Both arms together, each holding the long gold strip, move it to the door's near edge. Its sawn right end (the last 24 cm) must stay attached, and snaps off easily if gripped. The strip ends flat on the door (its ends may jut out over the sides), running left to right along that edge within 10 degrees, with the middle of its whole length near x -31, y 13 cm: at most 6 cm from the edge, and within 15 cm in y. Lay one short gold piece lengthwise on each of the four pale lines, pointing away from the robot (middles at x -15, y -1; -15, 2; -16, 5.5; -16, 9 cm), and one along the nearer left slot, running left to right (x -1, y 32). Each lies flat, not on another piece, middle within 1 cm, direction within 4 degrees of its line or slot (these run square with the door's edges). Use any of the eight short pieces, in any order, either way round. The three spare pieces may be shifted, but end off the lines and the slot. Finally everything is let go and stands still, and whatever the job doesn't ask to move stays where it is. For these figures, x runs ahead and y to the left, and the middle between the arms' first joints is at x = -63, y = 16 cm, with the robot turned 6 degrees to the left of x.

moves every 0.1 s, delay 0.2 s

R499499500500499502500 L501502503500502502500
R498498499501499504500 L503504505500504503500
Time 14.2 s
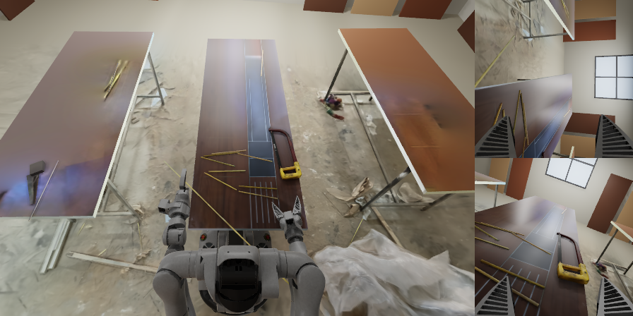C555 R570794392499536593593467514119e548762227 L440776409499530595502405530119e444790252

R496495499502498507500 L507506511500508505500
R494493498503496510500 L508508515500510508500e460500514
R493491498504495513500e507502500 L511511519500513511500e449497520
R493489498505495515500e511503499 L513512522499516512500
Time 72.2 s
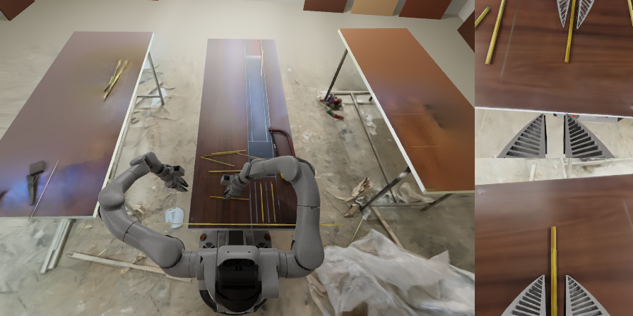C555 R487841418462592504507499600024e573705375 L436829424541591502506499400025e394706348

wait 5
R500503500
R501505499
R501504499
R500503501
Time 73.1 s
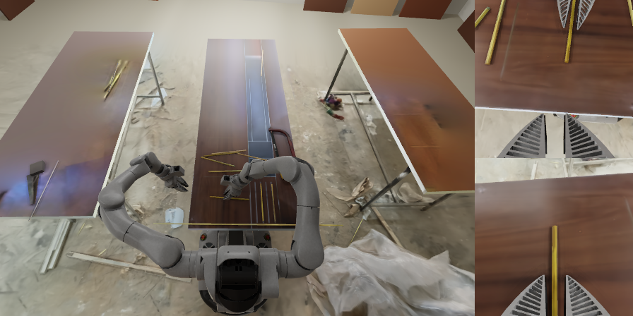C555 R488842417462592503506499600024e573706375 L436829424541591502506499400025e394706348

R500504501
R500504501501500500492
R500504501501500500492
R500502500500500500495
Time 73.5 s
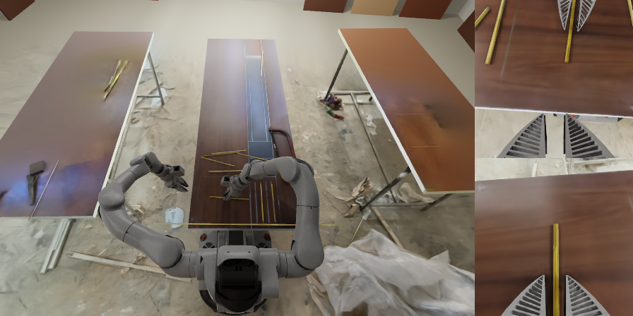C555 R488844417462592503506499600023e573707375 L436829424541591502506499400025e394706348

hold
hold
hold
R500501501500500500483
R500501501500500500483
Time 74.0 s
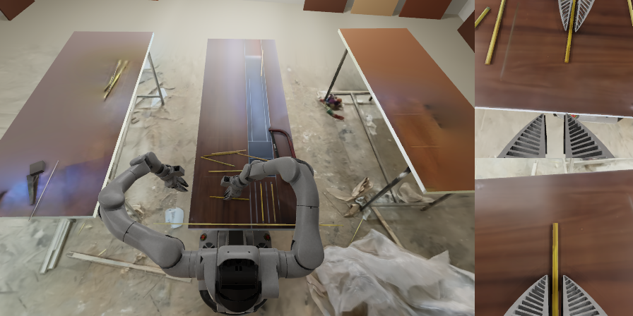C555 R488844417462592503506499600016e573707375 L436829424541591502506499400025e394706348

R500500500500500500494
R500500500500500499494
R501500500500500499494
hold
hold
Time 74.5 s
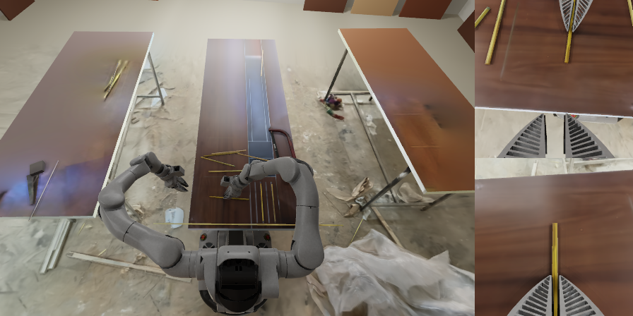C555 R487844417462592503505499600006e573707375 L436829424541591502506499400025e394706348

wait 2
R503494500500501500494
R504488500500502500494
R511484501500507500494
R519484503501512500494
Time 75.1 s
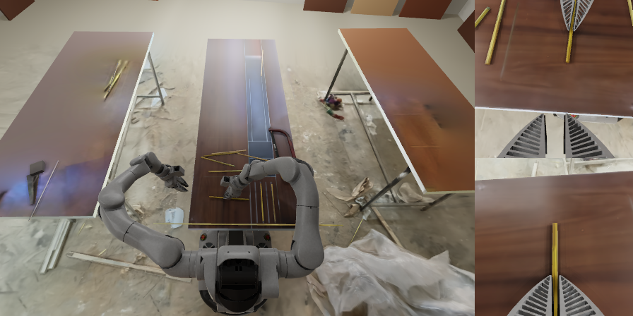C555 R488843417462592503506499600006e573706375 L436829424541591502506499400025e394706348

R526487502501517500494
R531489502500519499494
R534492501500520499494
R534493502500520500494
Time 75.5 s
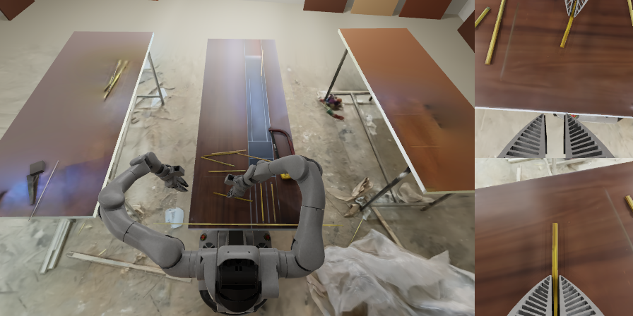C555 R495838417462592510524499597006e580700372 L436829424541591502506499400025e394706348

R533495501500520500494
R532495502500520500494
R531496501500519500494
R529496502501520500494
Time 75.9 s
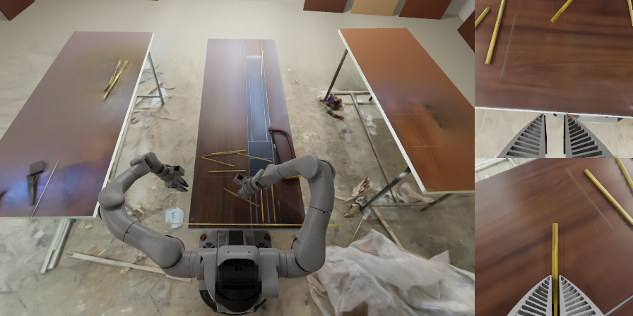C555 R508836418468592520550499587006e589695368 L436829424541591502506499400025e394706348

R527496504501520501494
R527497504501520502494
R528497505501520501494e524507488
R527497504501520501494
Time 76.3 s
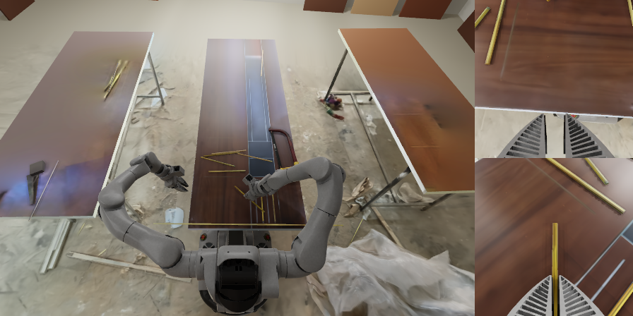C555 R522836418475593527571498570006e597695364 L436829424541591502506499400025e394706348

R526499503501520502494
R528501502501520502494
R529502503501521501494
R529502503501521501494
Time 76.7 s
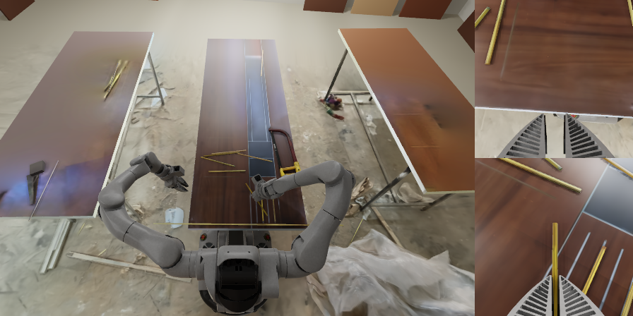C555 R535836419483593534588498548006e605697360 L436829424541591502506499400025e394706348

R528505502501520501494e518517490
R526506502501518501494e516519491
R517505501500513501494
R513505502500510501494
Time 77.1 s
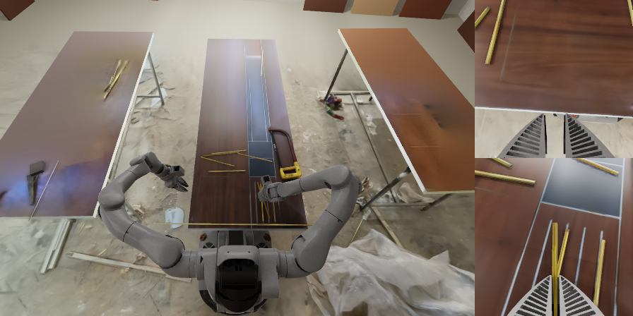C555 R547837419493592538597498523006e611701356 L436829424541591502506499400025e394706348

R512505503501509501494
R511505503501509500494
R507504501500506500494
R503504501500503500494e504510498
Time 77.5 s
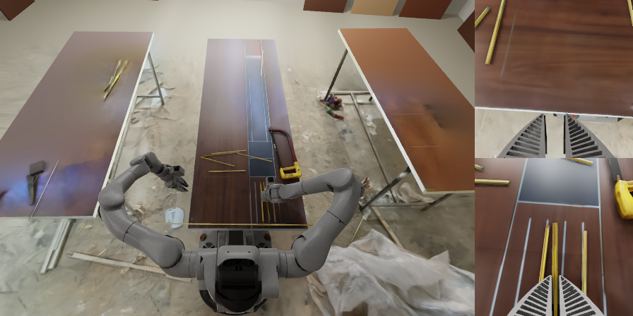C555 R553839419498592538600498509006e614705355 L436829424541591502506499400025e394706348

R503504503501503501494e504510498
R505506502501503500494
R504505503
R503504503
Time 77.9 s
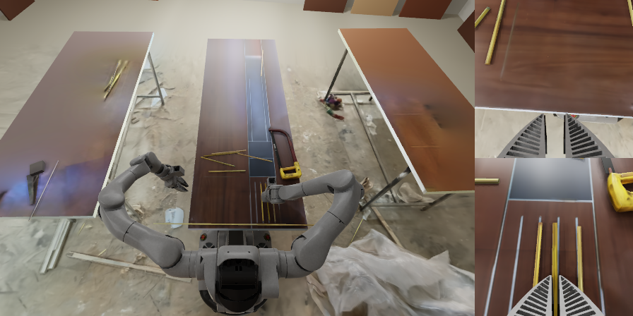C555 R555841418499593538600499505006e614708355 L436829424541591502506499400025e394706348

R502503504
R502503504
R502503504
R501502504
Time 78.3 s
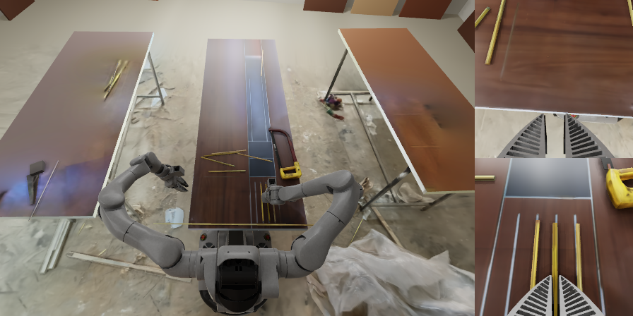C555 R555843418500593538600498504006e614709355 L436829424541591502506499400025e394706348

R501502504
R501501504
R501500504
R501499504
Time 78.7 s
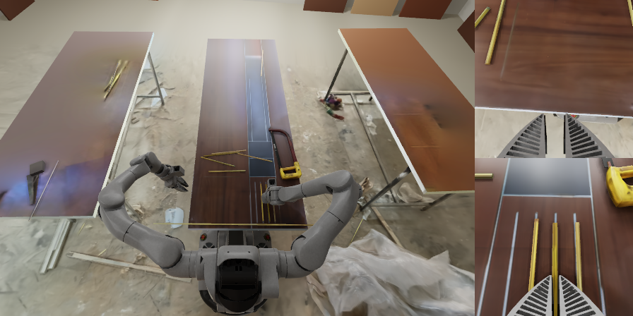C555 R555844418500593538600498504006e614709355 L436829424541591502506499400025e394706348

R501499504
R501500503
R500500501
hold
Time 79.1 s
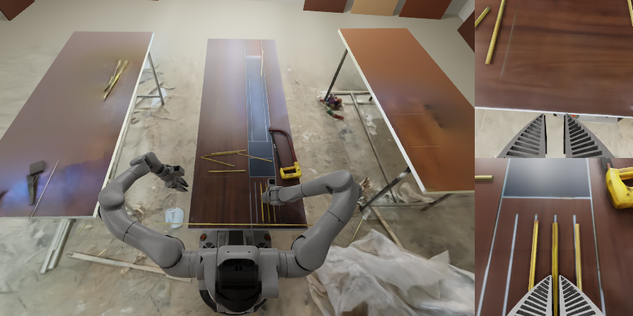C555 R556844419500592538600498504006e614709355 L436829424541591502506499400025e394706348

hold
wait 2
R500500500500501500516
R500500500500501500516
R500500499500500500514
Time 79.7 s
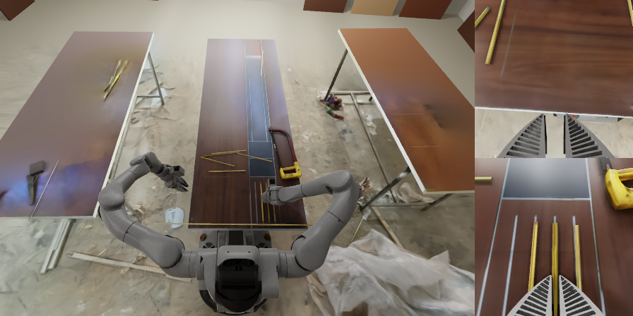C555 R556844419500592539600498503007e614710355 L436829424541591502506499400025e394706348

hold
hold
hold
hold
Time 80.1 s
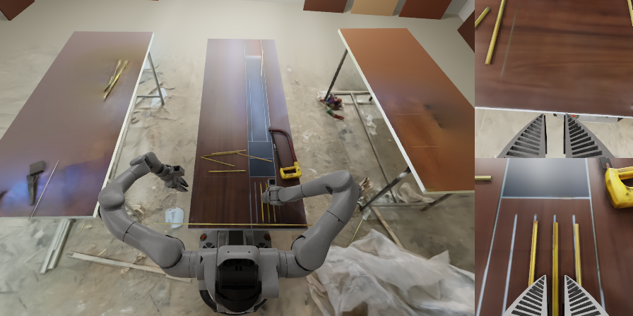C555 R556844419500592539600498503020e614709355 L436829424541591502506499400025e394706348

R499494502
R498488503500499500500
R490485511501494500500
R482486516502488500500
R477490523503485500511
R475493525503484500511
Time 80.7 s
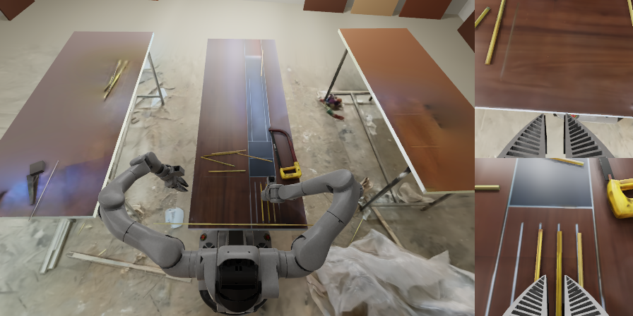C555 R553840422498591540600499507020e613707356 L436829424541591502506499400025e394706348

R482496518502488500507
R483499516501488500500
R478500520502485500500
R483501516502488499500
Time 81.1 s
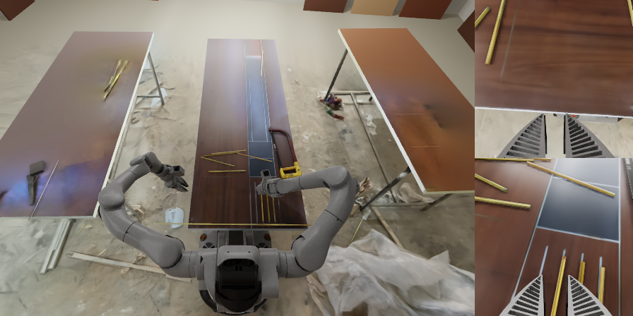C555 R544836432489589544597499525030e610705358 L436829424541591502506499400025e394706348

R483502515501488500500
R478502519502485501500
R484503516501489500500
R483505515501489500500
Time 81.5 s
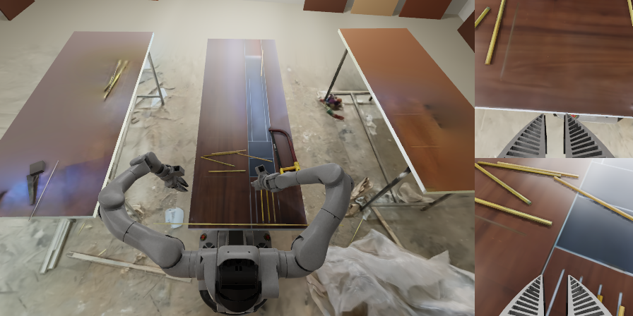C555 R534835441480587545591499542030e606705362 L436829424541591502506499400025e394706348

R479504520502485500500
R484505515501488500500
R484506515501489500500
R480507519501486501500
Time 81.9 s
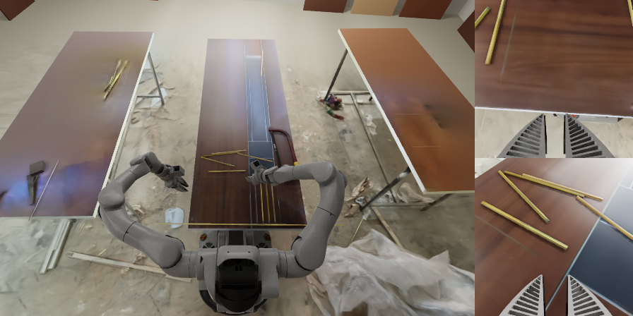C555 R526834450470585544582499557030e601707365 L436829424541591502506499400025e394706348

R484507516501489500500
R486509515501490500500
R483509514500489501500
R485508515500490501500
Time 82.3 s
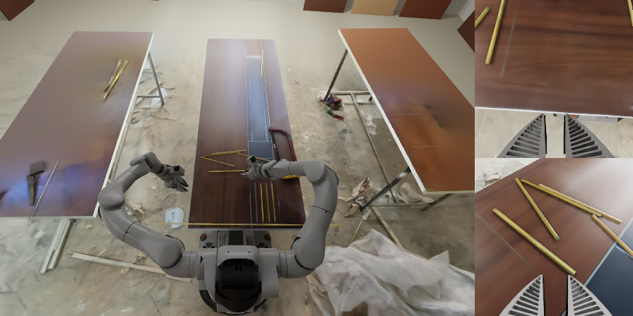C555 R518835458462582542572498570030e596712369 L436829424541591502506499400025e394706348

R491507509500493500500
R494508506500494500500
R493507507500495500500
R492506507501495500500
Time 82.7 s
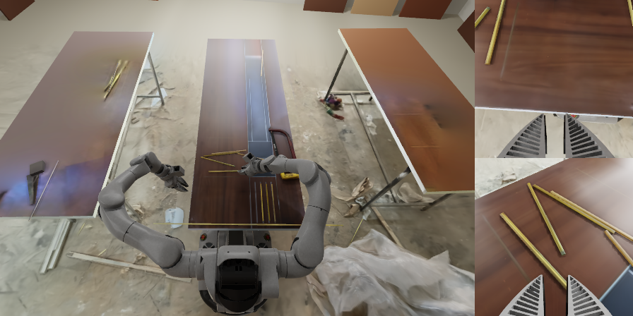C555 R512836463455581537562499578030e591717371 L436829424541591502506499400025e394706348

R492505506501496501500
R493504505500497501500
R495503503
R496503501500498500500
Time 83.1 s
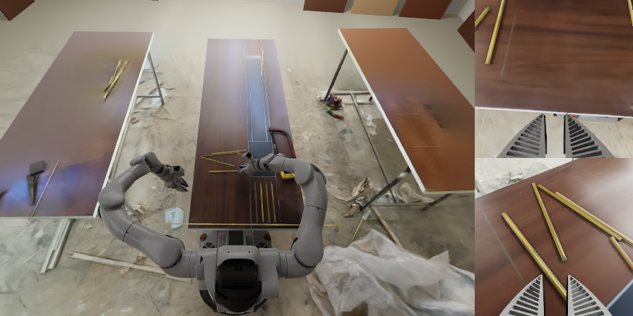C555 R510838466453581535558498582030e588721373 L436829424541591502506499400025e394706348

R497505501
R497505502500498500500
R496505502
R497504502
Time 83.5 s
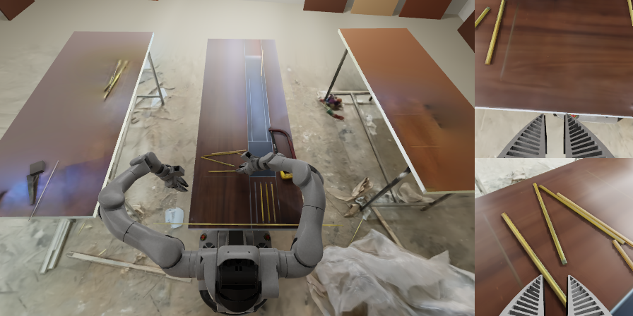C555 R509839467452581534556498583030e587723373 L436829424541591502506499400025e394706348

R497502500
R498501500
hold
hold
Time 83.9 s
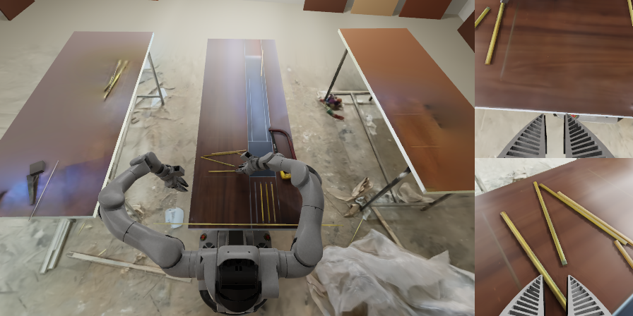C555 R508841467452581534555498583030e585725373 L436829424541591502506499400025e394706348

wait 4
R499502499
R498504499500499501500
R497504500
R498505500
R499504500
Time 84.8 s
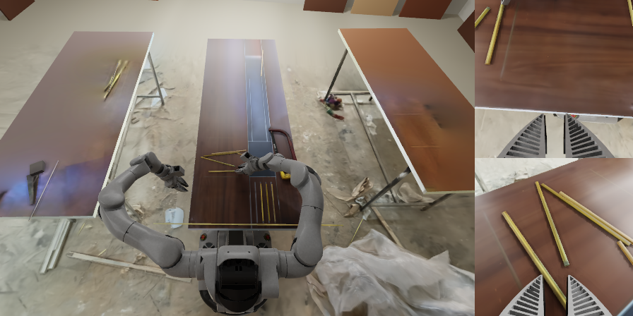C555 R507842467451580533555499584030e585726373 L436829424541591502506499400025e394706348

R500504500
R500503500
hold
hold
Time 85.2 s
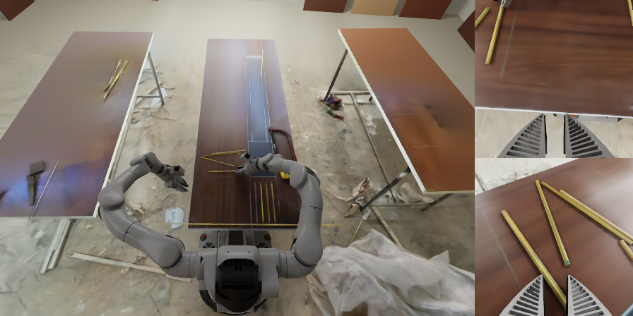C555 R507843467450580533555499584030e585728373 L436829424541591502506499400025e394706348

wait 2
R500500500
R500499500
R500499497
R501499495500499499500
R502500492499498497500
R504500492498496496500
R505501488497494495500
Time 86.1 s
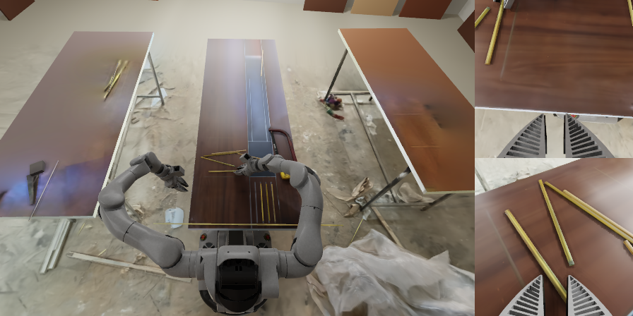C555 R506843466450580533553499585031e585727373 L436829424541591502506499400025e394706348

R507502485496492493500
R507502484496491492500
R506502485497490492500
R506502486497490493495
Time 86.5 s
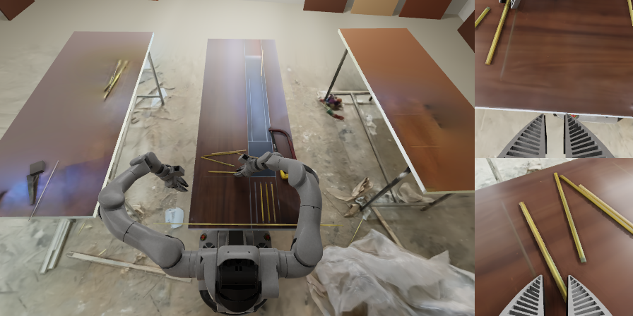C555 R505843461452584525544499590031e582725374 L436829424541591502506499400025e394706348

R506501489497492493495
R506501492498494494500
R506501495499497496500
R506502496499497496500
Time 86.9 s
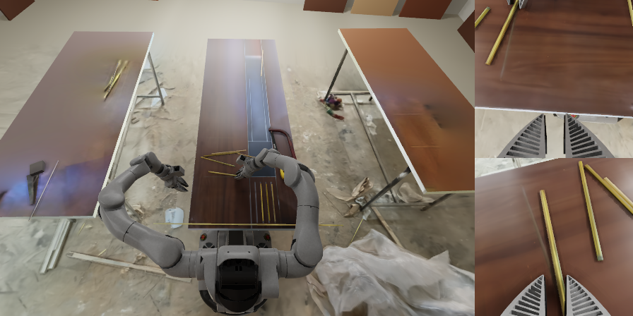C555 R505843455456588515531499595026e579723375 L436829424541591502506499400025e394706348

R506502495499497496500
R506502495499496496500
R507502495499497496500
R505501496499497496500
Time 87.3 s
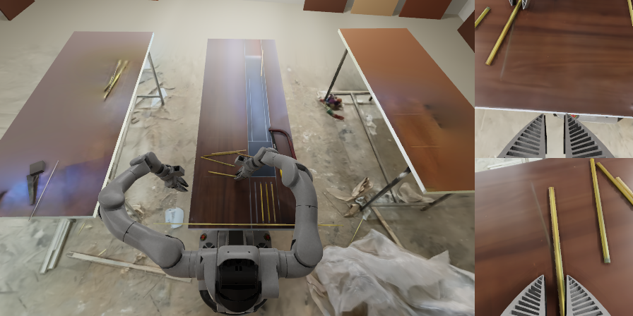C555 R505843453458590512526499597026e576722376 L436829424541591502506499400025e394706348

R505501495499497496500
R507501498499499496500
R507501500
R507501501
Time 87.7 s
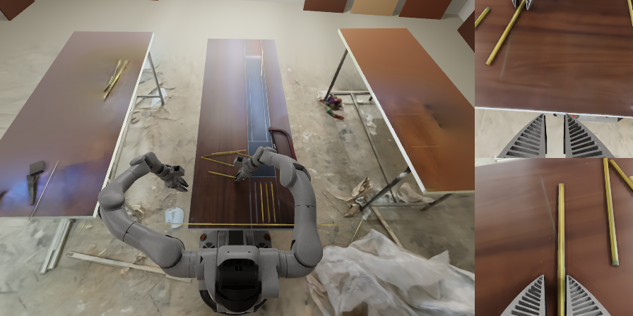C555 R504844451460591509520499598026e575722376 L436829424541591502506499400025e394706348

R507501500
R508501500
R508501500
R505501500
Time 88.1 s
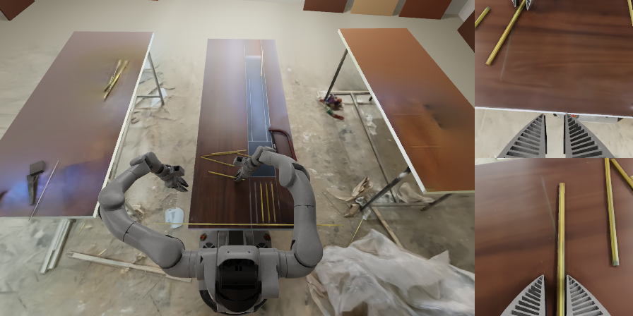C555 R504844451461592509520499598026e574722376 L436829424541591502506499400025e394706348

R503501500
hold
hold
hold
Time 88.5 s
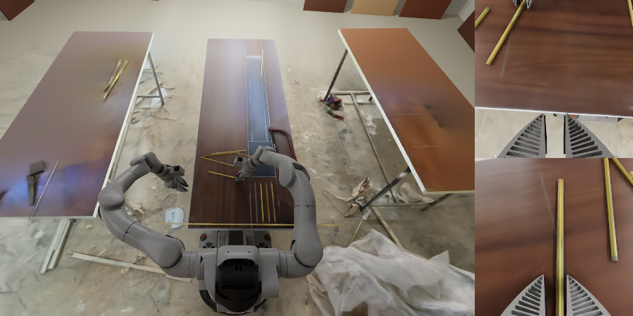C555 R506844451463592509521499598026e574722376 L436829424541591502506499400025e394706348

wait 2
R500501500500500501491
R500502500500500501491
R499501500500499500495
R497501500
R497501500
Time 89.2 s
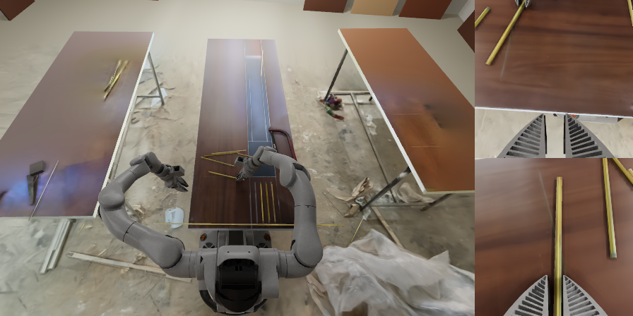C555 R507844451463592509521499598017e574722376 L436829424541591502506499400025e394706348

R498501499
hold
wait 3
R498500499500500501483
R498500499500500501483
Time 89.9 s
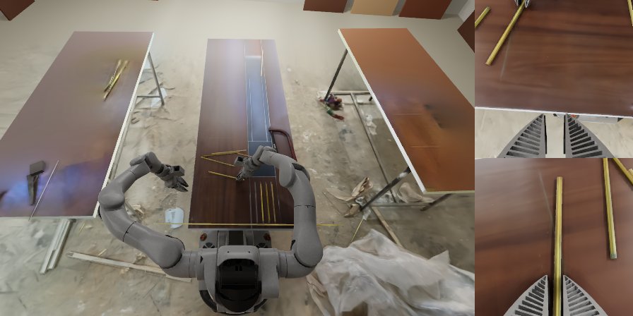C555 R506844451463592509521499598017e574722376 L436829424541591502506499400025e394706348

R498500500500500500492
R498500500500499500492
R498500500500499500492
hold
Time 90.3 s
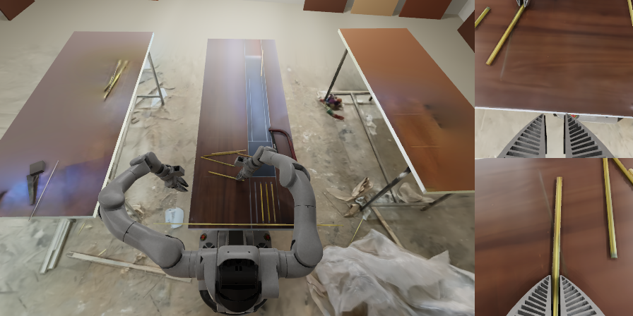C555 R506844451462592509521499598008e574722376 L436829424541591502506499400025e394706348

hold
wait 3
R500494499500501500492
R501487498
R506482491501507500492
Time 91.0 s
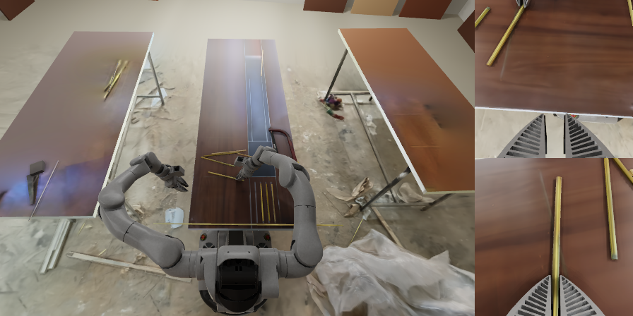C555 R506844451463592509520499598008e574721376 L436829424541591502506499400025e394706348

R511482485501513500492
R514483476499517500492
R516484474499519500492
R517488471500519500492
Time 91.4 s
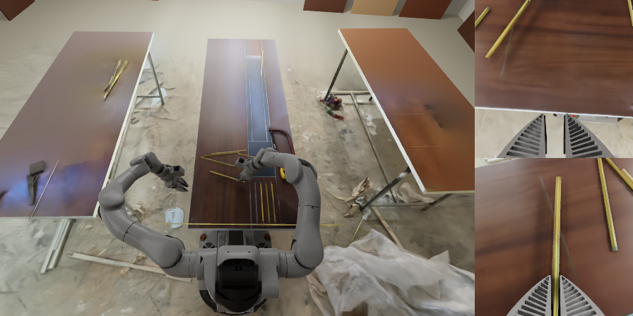C555 R508840446464592513531499595008e580711374 L436829424541591502506499400025e394706348

R517490469500519500492
R516492468499519500492
R515493469499519500492
R514494470500519500492
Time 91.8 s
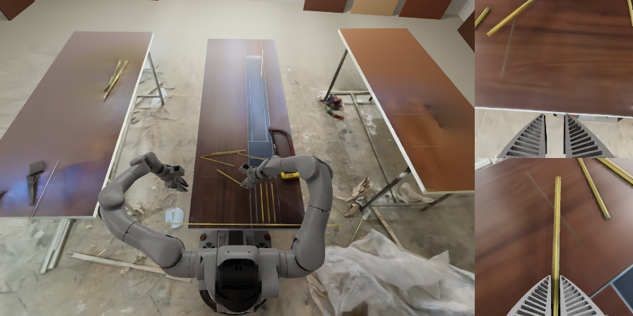C555 R515837435469592523556499583008e589701369 L436829424541591502506499400025e394706348

R511493472501519501492
R511494472500519502492
R512496472500519502492
R514498472500519501492
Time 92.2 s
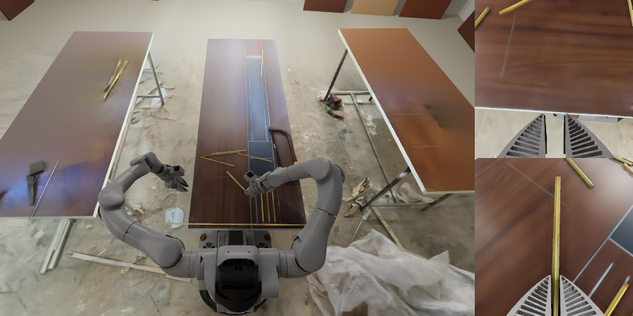C555 R523836422476593529576498565008e597697365 L436829424541591502506499400025e394706348

R513499471500519501492
R513500471501520501492
R513502470500520501492
R513505469499519501492
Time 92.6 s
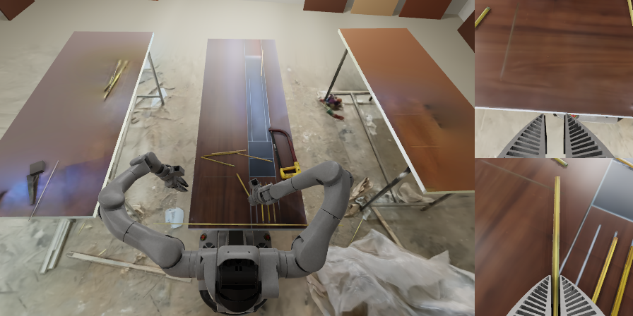C555 R529836411485592535590499543008e604699361 L436829424541591502506499400025e394706348

R512506473500517501492
R508505479500512501492
R507506483499510501492
R506506487500509500492e491502507
